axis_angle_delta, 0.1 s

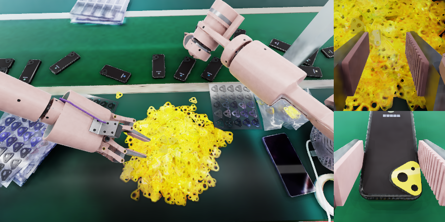R 726 -262 43, 79 -19 -58, -24 -97 0, 46. L 294 -67 106, -12 -63 -77, -98 21 -2, 32. Camera 195 -128 497, 44 0 -90, -3 -100 -1

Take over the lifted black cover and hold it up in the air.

right position: 0.7 1.3 1.1; rotation: -0.08 -0.22 0.97 6.7; gripper: 3.4
left gripper: 3.3
